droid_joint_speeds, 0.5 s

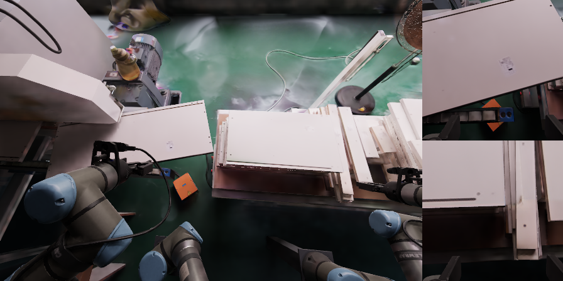R joints -98 -72 -130 -51 92 -6, 386 -548 365, 33 -2 -95, -3 -100 1, 87. L joints -46 -53 -109 -86 72 42, 371 423 592, 49 1 -87, -3 -100 -3, 88. Camera 231 125 1150, 39 7 -92, 7 -100 -4

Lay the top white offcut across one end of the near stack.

[-0.29, -0.64, -0.06, 0.50, 0.03, -0.25, 0.00, 0.00, 0.00, 0.00, 0.00, 0.00, 0.00, 0.00]
